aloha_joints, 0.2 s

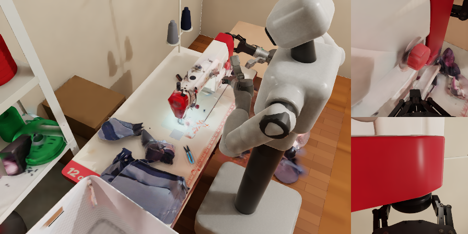R joints -33 41 13 -75 -58 -24 -55, 373 -486 170, 95 17 27, -27 0 96, 71. L joints -24 -10 80 -77 -39 25 36, 320 -316 66, 58 -66 -48, -75 -66 1, 0. Camera 0 828 1080, 32 -57 -75, -88 -48 -1
[-0.422, -0.181, 1.400, -1.340, -0.688, 0.430, 0.623, 0.00, -0.568, 0.722, 0.221, -1.311, -1.011, -0.424, -0.956, 0.98]

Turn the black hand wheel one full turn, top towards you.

[-0.419, -0.177, 1.400, -1.331, -0.694, 0.444, 0.625, 0.00, -0.597, 0.724, 0.231, -1.319, -1.011, -0.426, -0.967, 1.00]
